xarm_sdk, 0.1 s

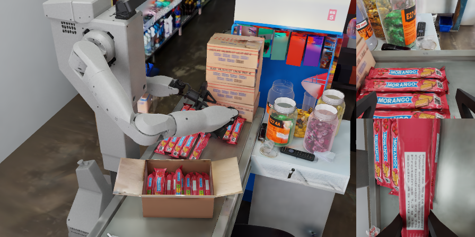R 497 -9 162, -53 25 -81, 84 3 -54, 21. L 449 249 167, 93 1 -37, 1 -100 -1, 89. Camera 881 -1517 1321, -28 78 -56, 94 34 0
right.set_servo_cartesian([496.7, -8.7, 161.7, -146.1, -13.1, 83.3])
right.set_gripper_position(202)
left.set_servo_cartesian([449.1, 248.6, 167.0, -178.0, -68.4, -1.5])
left.set_gripper_position(844)

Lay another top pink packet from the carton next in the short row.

right.set_servo_cartesian([491.0, 49.6, 84.0, -137.6, -9.6, 81.1])
right.set_gripper_position(142)
left.set_servo_cartesian([449.1, 250.6, 165.0, -178.0, -68.4, -1.5])
left.set_gripper_position(843)
